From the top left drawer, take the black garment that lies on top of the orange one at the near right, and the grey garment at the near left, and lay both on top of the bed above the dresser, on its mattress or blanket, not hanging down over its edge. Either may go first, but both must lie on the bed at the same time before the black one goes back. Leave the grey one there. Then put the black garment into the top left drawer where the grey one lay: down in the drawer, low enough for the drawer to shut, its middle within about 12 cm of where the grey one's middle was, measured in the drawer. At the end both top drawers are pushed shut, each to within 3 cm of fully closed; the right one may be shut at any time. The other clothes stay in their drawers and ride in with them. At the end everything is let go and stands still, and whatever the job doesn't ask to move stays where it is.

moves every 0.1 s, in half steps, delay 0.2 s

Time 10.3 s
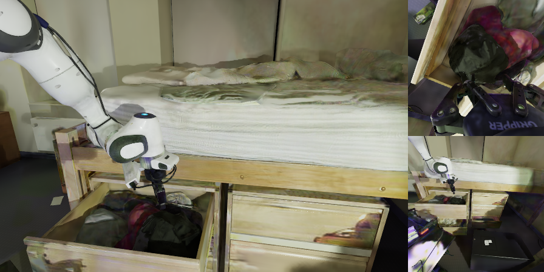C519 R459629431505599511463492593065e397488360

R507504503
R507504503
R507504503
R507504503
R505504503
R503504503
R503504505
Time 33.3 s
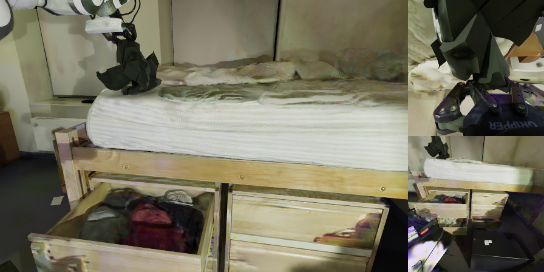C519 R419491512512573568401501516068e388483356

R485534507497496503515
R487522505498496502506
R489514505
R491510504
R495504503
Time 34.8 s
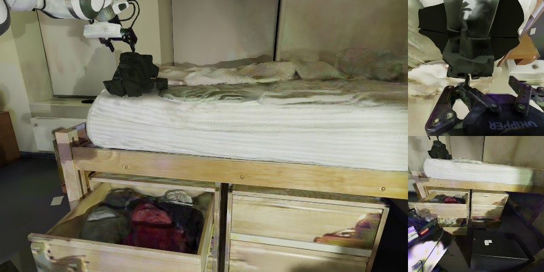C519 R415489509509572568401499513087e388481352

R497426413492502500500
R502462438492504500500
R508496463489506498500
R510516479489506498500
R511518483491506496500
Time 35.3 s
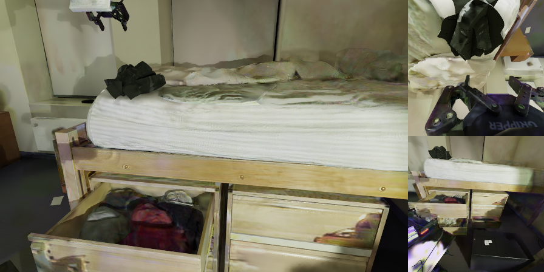C519 R413474497506572569401498511087e388474343

R511512485493506495500
R507506486493506497500
R504500489496504501500
R502496491
R503492493
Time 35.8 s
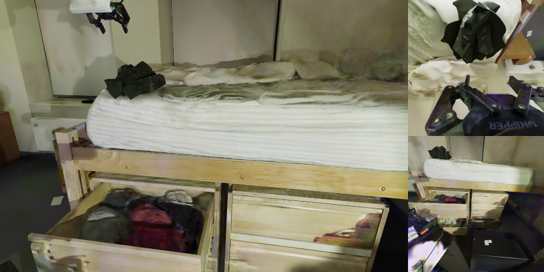C519 R414477496509574566401500513087e388474343

R501494496
R500496498
hold
hold
hold
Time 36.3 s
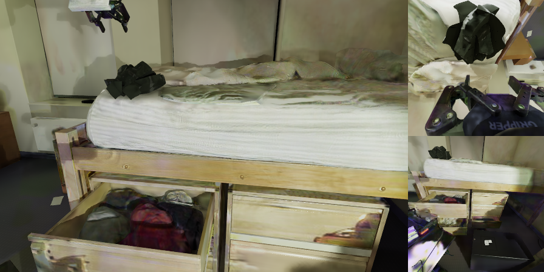C519 R414476495509575566401500514087e388474342

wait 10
R490516482498500498500
R480530459494498499500
R470540439492496500500
R464542422492496502500
R457552399491494504500
R450562380489494505500
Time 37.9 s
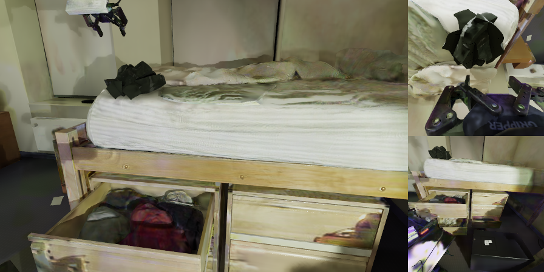C519 R411482489509579561401502513087e388471335

R441574368487492505500
R437580360487490505500
R437590367487490505500
R440598372489490505500
R447612391493492504500
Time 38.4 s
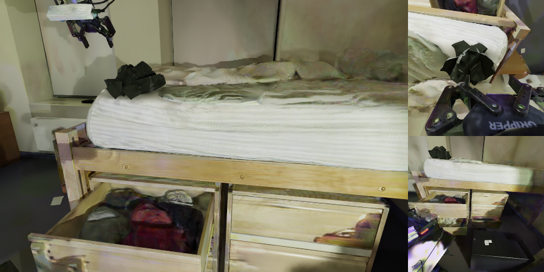C519 R403495471506585552400501509087e389465320

R452622406494492501500
R459632427496494501500
R464638442
R469638456500496502500
R473640463500496502500
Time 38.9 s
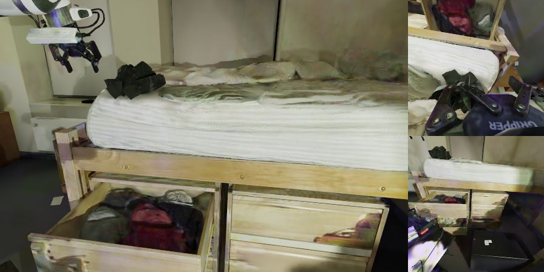C519 R393521454502590544400501504087e392464306

R476636468500496500500
R477634472500496500500
R478634474500496500500
R479636480500496500500
R480638484500496500500
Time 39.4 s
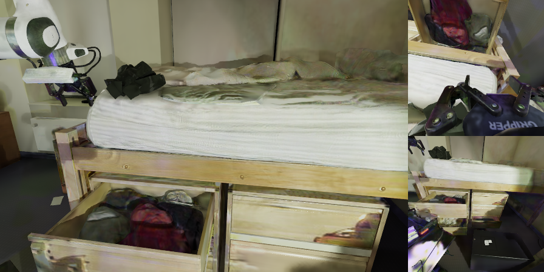C519 R389546448501591540400500501087e391464306

R479638490500496500500
R481640496500496502500
R482642500500496502500
R485644507499500504500
R489644513499504504500
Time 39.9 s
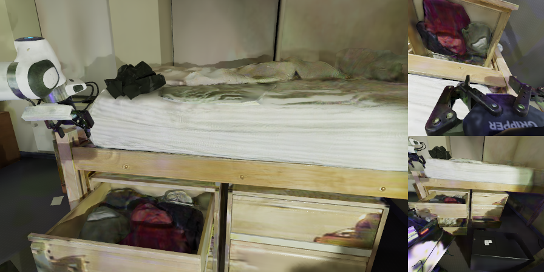C519 R385577443500593536400501499087e388465316

R495646522499510504500
R498646527499512504500
R502650534501516506500
R507650539501516506500
R513650548501518504500
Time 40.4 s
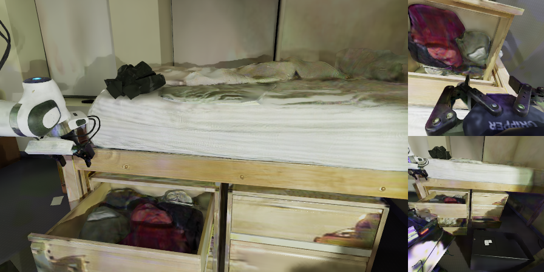C519 R382605441499595532400497505087e383471335

R518652553499518504500
R517652558499518504500
R517654558501518506500
R514610552503514503500
R512568544505510503500
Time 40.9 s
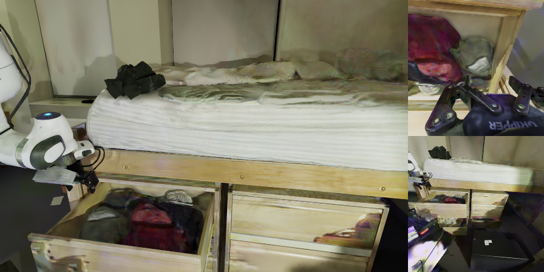C519 R382629444500596529401495515087e380482353

R509526539507508503500
R506500534507506503500
R506490527507506503500
R509490523507504503500
R508494517505502503500
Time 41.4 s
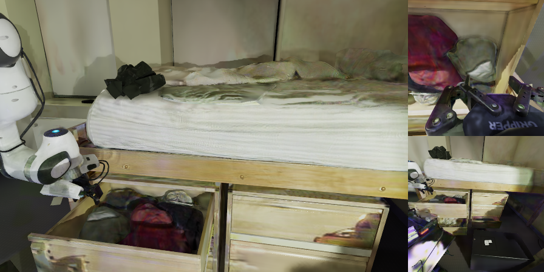C519 R383638448500596529402495518087e381490363

R508498508
R507502505
R502504502
R498504500
R496504499
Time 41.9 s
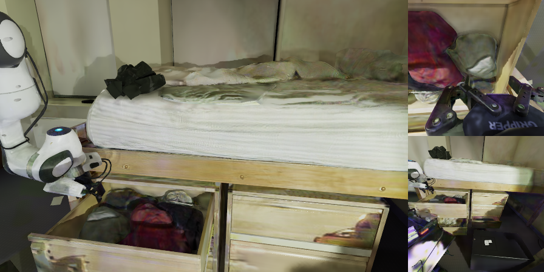C519 R384637450499595531402493519087e383490363

hold
hold
hold
hold
hold
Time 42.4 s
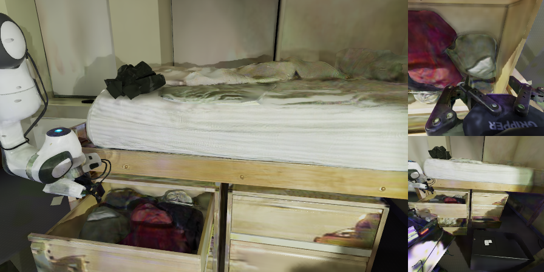C519 R384639450499595531402493518087e383493365

R503526512500498498500
R505554523499494496500
R505568530499492496500
R506586536501490496500
R507594541501488496500
R507588541501488496500
R506590544501488496500
R506592544502488498500
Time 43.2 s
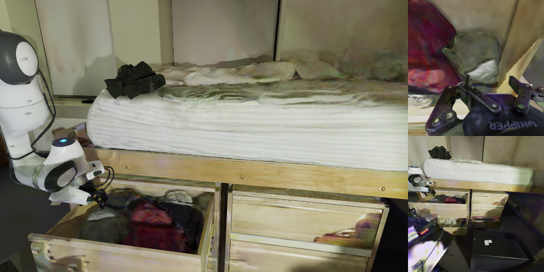C519 R385653454500595530401496513087e383503372

R502574536502490498500
R501564524502492498500
R499554513502494500500
R497550505
R496548499
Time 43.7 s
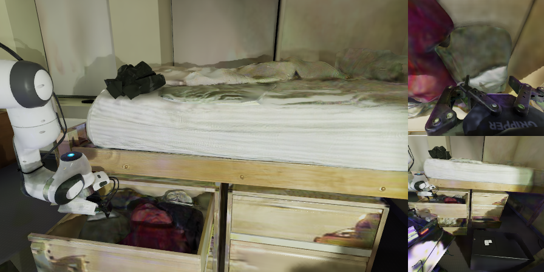C519 R385666458501595530401497510087e384515378

R498534500
R498522502
R497512503500496500460
R498510500500496500460
R496510499498496500460
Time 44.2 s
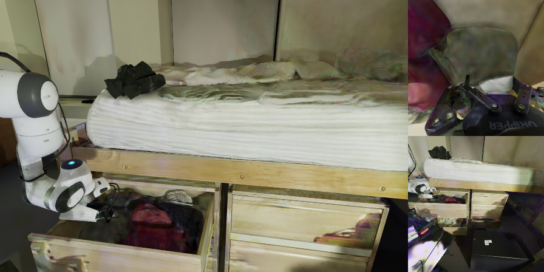C519 R385669458501595531401497510084e384519380

R494514493496494501460
R493518487494494501460
R492522483494496501460
R495524479492496502460
R499526478492496502460
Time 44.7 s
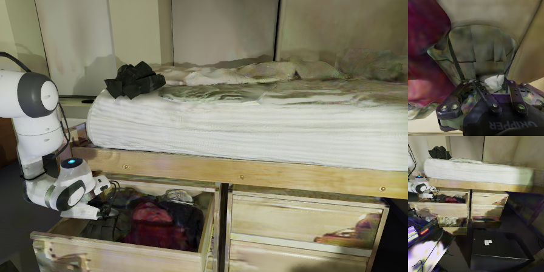C519 R385668461501594534400497509043e384519380

R499526478492496502460
R499526478492496502460
R499526478492496502490
R499526478492496502490
R499526478492496502490
R499526478492496502490
R499494478492496502490
R499462478492496502490
R499432476492496502490
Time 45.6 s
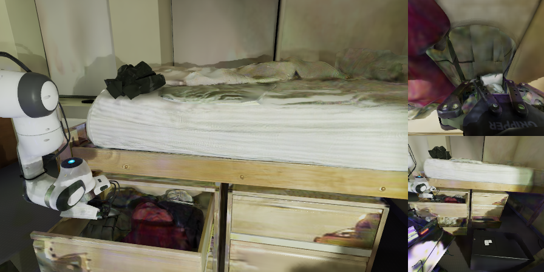C519 R385668461501594534400497510043e385518379

R498404474492496500490
R500372463492496500490
R503350450492496500461
R505334433492498500469
R503372434490498500470
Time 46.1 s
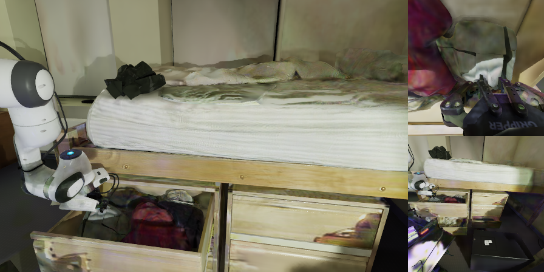C519 R385652461500594535400497509030e385507374

R504368425490498500470
R504364419489498498490
R506350417491500498490
R502380426492500500490
R499370424492502502490
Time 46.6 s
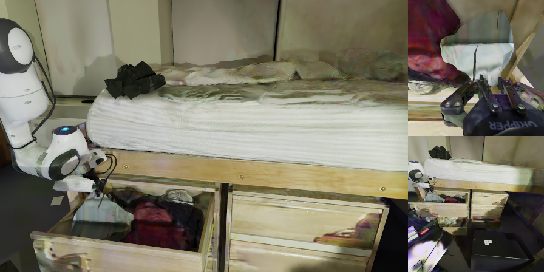C519 R387633456500594534400497507030e384490362

R501364422492502502490
R504348419494502499490
R501334416494502501490
R497374423494504501490
R495420433495504503490
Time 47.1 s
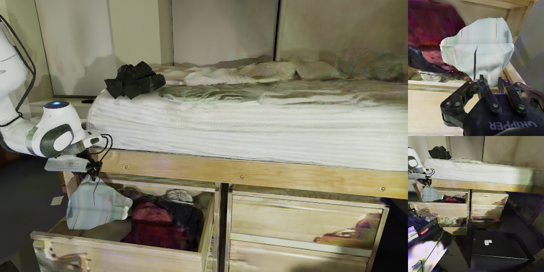C519 R388607449500594533400498506029e383475344

R498464445494504501490
R498492457492504502490
R499500467492504500490
R498498474494504499490
R500492482
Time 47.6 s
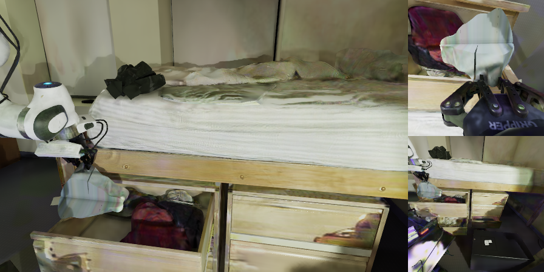C519 R387600444500595532400497507029e384469333

R499490486
R500490492
R499492496
hold
hold
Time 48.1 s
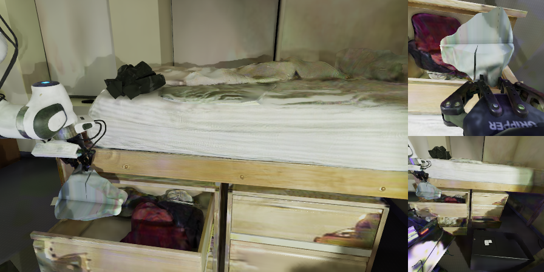C519 R387599441500595531400497508029e384469331

hold
R500504502
R501504504
R501504504
R501504504
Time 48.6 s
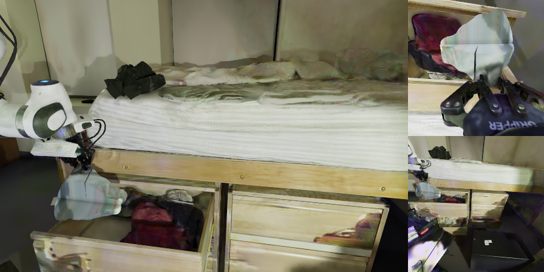C519 R387599441500595531400497508029e384468331

R501504504
R501504504
R501502504
R501502504
R501502504
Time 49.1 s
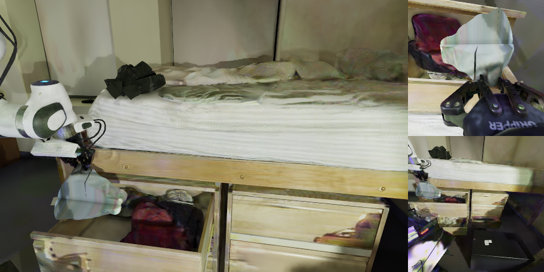C519 R387599441500595531400497508029e384468331

R501502504
R501500504
R501500504
R501498506
R501498506
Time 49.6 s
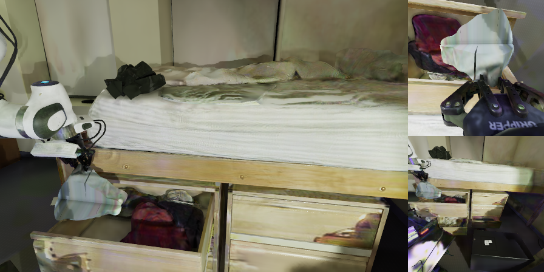C519 R387599441500595530400497508029e384469331

R501498506
hold
hold
hold
hold
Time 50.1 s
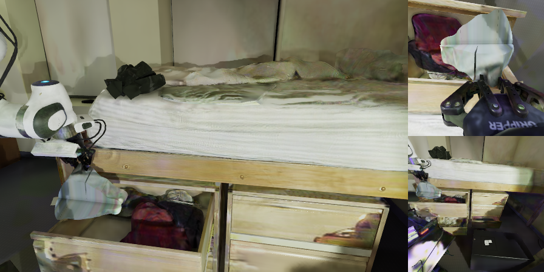C519 R387599442500595531400497508029e384469331

hold
hold
hold
hold
hold
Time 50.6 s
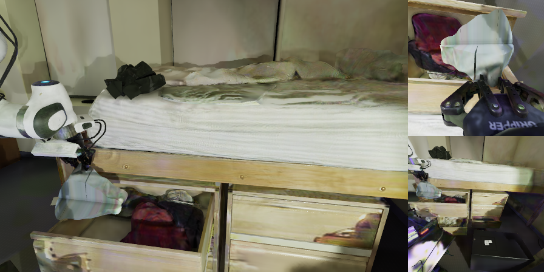C519 R387599442500595531400497508029e385468330

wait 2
R521458495502502500490
R541416491502506500490
R560378484504510499490
R568352472502514500490
R568342464502514502490
R564342459500514502490
R562346459500514500490
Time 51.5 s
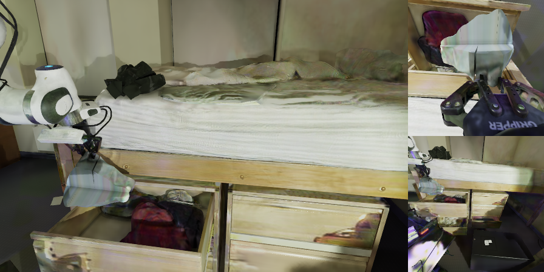C519 R399579443503594534401499513029e389465318

R562352459500514500490
R561356463500514500490
R562358465500516500490
R564358467500516498490
R564358467500516498490
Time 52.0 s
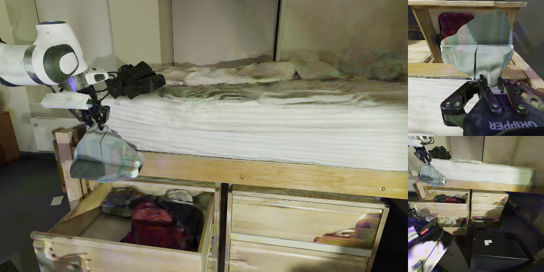C519 R410554439506593536402499519029e392464302

R565360469500514498490
R565360471500514498490
R566362473500514498490
R566362475500514498490
R569364480500514498490
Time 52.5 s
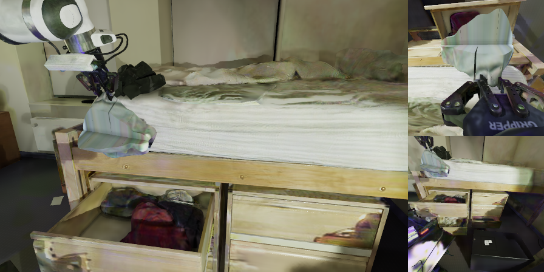C519 R423528435510592538404499527029e393464293

R573366486500514498490
R581370494502514498490
R585374503503514495490
R592382518505514493490
R597388529505514493490
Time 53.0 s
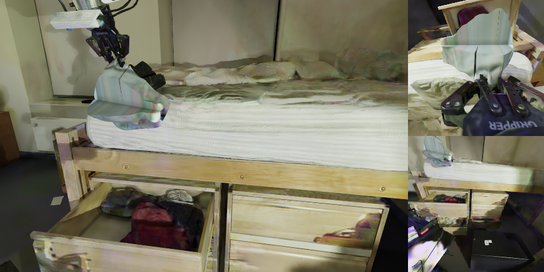C519 R437502433515590542407498537029e393464292

R602396544506514492490
R605400554506514492490
R593420565507512494490
R578438573507508496490
R567454577507506496490
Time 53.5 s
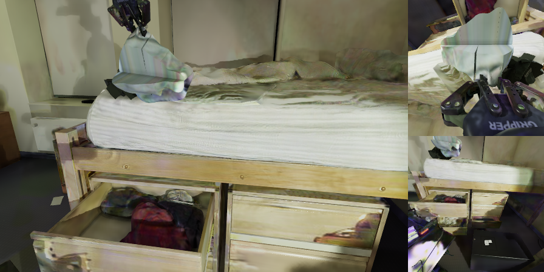C519 R458480439525584547412500547029e394464303

R545470564506504499490
R541478571507500496490
R541480581513498495490
R548480592517496492490
R540486577513496495490
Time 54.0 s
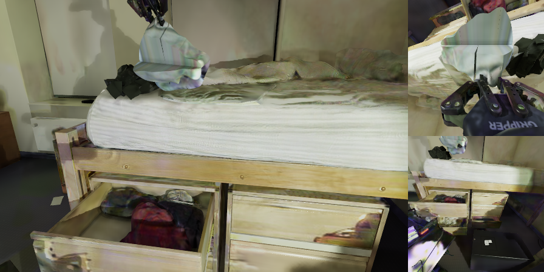C519 R467476448529582550413501550029e396465315

R539494581513496493490
R536498588515496493490
R537498600517494492490
R529500582513496495490
R532500585513496493490
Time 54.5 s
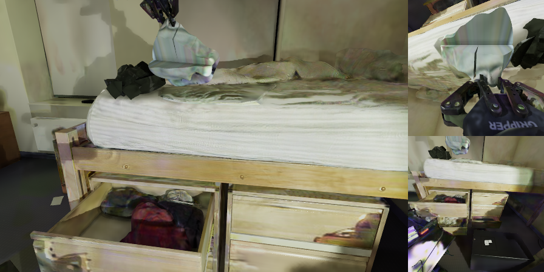C519 R475475463533575557413500549029e398468326

R534500589515496493490
R537498598519496492490
R529498582515496493490
R530502586515496493490
R529504592515496493490
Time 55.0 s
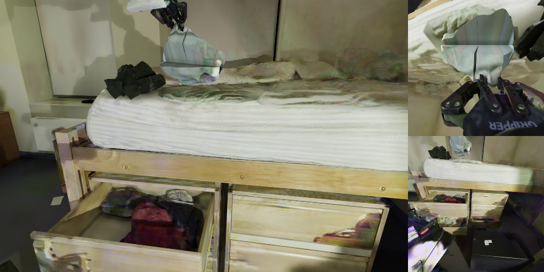C519 R482477476536569563413501549029e400473337

R531504602519494492490
R525502584515494493490
R521516585509494496490
R516524589504494499490
R509518574502494502490
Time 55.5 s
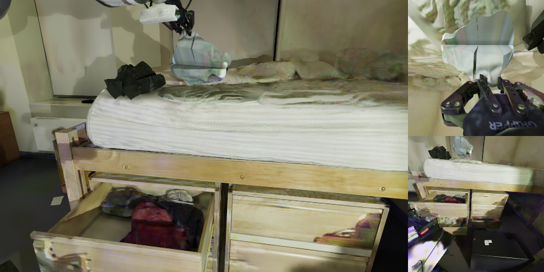C519 R487480487538564567413501549029e404479347

R504530571498494502490
R501542566497494503490
R495548548499494504490
R491552535501494504490
R490536521501494504540
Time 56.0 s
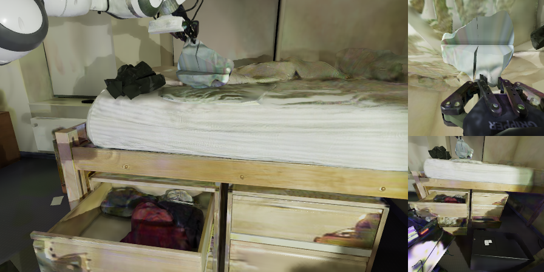C519 R490488498538564567412502548029e408488357

R487520513501494504540
R484514510501494506540
R483512508501494506540
R481510508501494506540
R483510508501494504533
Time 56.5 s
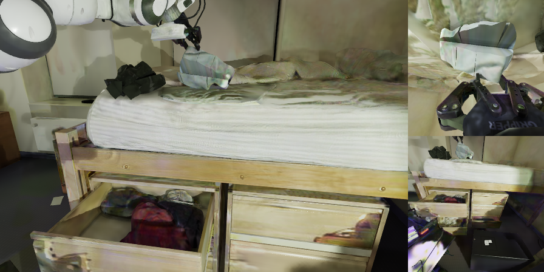C519 R491490499538564567412502548053e409490359

R485510507501496504525
R491508504500498502516
R496506501500498502507
hold
hold
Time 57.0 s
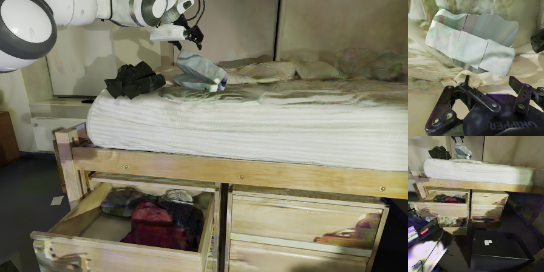C519 R488492500535565568411500546087e409490359

hold
R500496498
R499498496
R499498496
hold
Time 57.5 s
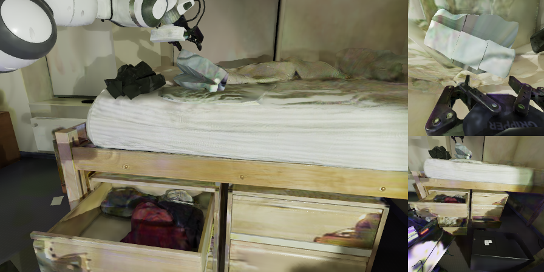C519 R489492500535564568411500546087e409490358

R494476473
R490456449500502500500
R486434429
R481422416498504500500
R478406411496506499500
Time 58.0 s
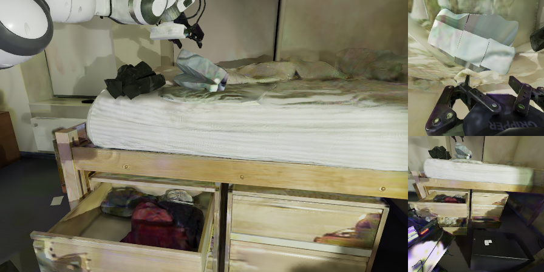C519 R489487497535563569411499546087e408487355

R479400408494506499500
R486432429492506500500
R493468452490506500500
R502500475490508500500
R506518488490508500500
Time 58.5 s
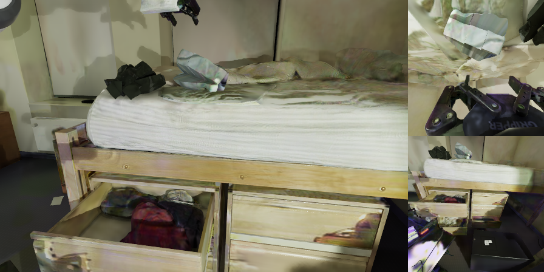C519 R485468484534562571411498545087e405479346

R507520494492508500500
R507514494491508498500
R505508495494508499500
R503502497498506498500
R504498501
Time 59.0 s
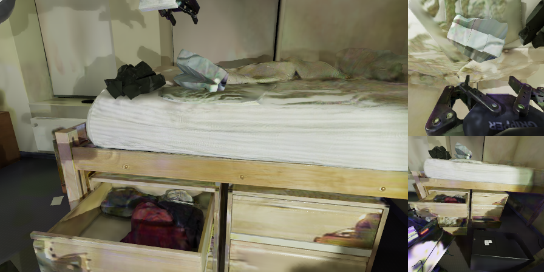C519 R485470483536564567412500547087e404478345

R504498501
R503498503
R503498503
R501496504
R501496504
